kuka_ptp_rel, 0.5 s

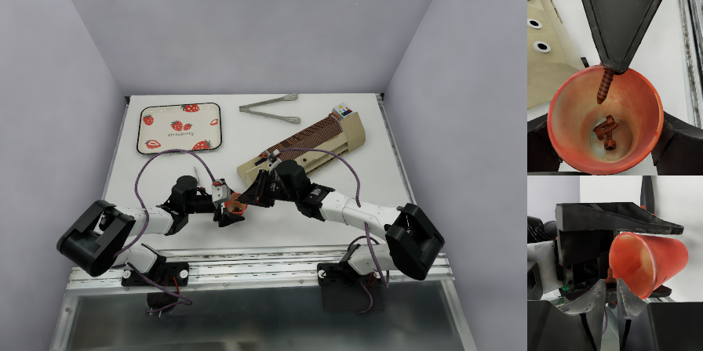R joints 48 75 40 7 -18 63, 194 34 162, 33 83 -46, 12 -52 -85, 11. L joints -31 78 15 42 48 16, 194 45 87, 14 -96 -23, -99 -15 1, 66. Camera -189 -6 958, 50 -3 -86, -1 -100 3

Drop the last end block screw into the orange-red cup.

R: PTP_REL {A1 0.10, A2 -0.15, A3 -0.15, A4 0.09, A5 -0.03, A6 0.14}
R: GRIP(0.0)
L: GRIP(40.0)
